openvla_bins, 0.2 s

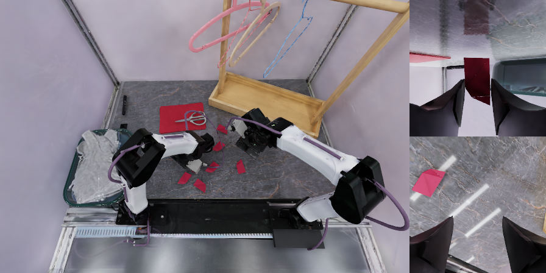R 215 44 813, -6 14 99, 59 -79 15, 64. L -155 62 893, -50 13 85, -51 75 -42, 33. Camera 857, -3 -49 -87

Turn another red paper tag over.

128 128 128 128 128 128 194 127 128 128 128 128 128 80
